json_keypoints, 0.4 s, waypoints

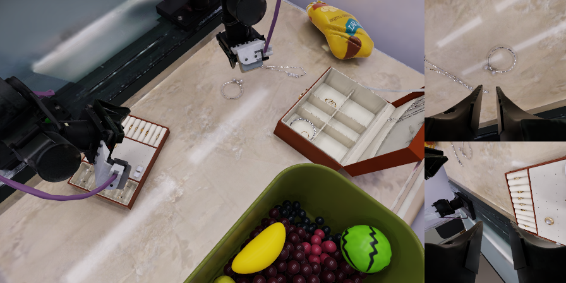R 211 -154 125, 20 74 -64, -5 -64 -76, 39. L 272 156 86, 34 -10 -93, -49 -87 -9, 21. Camera 543 -255 622, -30 34 -89, 75 66 0
{"right": {"points": [186.7, -242.6, 201.9, 212.3, -134.7, 147.6, 209.3, -172.5, 102.8]}, "left": {"points": [231.5, 167.7, 197.7, 262.3, 137.9, 83.8, 282.6, 173.7, 87.4]}}

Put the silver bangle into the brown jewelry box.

{"right": {"points": [186.8, -242.6, 202.0, 212.3, -134.4, 147.9, 209.3, -172.7, 102.5]}, "left": {"points": [239.1, 165.4, 178.5, 261.6, 128.3, 64.8, 282.4, 164.1, 64.8]}}
